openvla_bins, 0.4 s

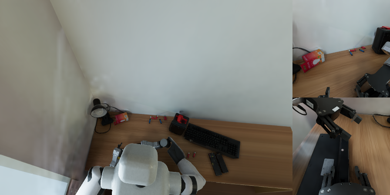R -81 427 1320, -88 32 36, -8 -84 54, 53. L -159 377 1252, 35 -51 79, 92 35 -19, 70. Camera 1362, 3 -54 -84

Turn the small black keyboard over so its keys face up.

128 128 128 128 128 128 45 128 128 128 128 128 128 255
